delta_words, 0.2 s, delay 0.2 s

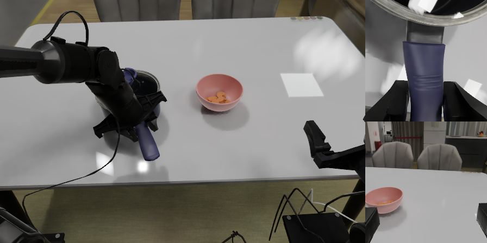R 273 362 323, -16 6 99, 99 -4 16, 93. L -96 464 403, 24 96 17, 88 -29 37, 28. Camera 548, -1 73 68, 100 2 0

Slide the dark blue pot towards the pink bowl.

L right 5 down 2 near 5 cw 2 tipright 1 open 20
